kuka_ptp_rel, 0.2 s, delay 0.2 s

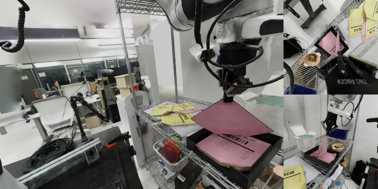R joints 3 26 -13 -109 26 139 12, 660 -79 214, 17 17 -97, 62 75 24, 2. Camera 308 -266 342, 32 92 -23, 92 -36 -16

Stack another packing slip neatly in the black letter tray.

PTP_REL {A1 -1.09, A2 1.02, A3 0.60, A4 -0.89, A5 1.09, A6 1.61, A7 -1.78}
GRIP(0.3)
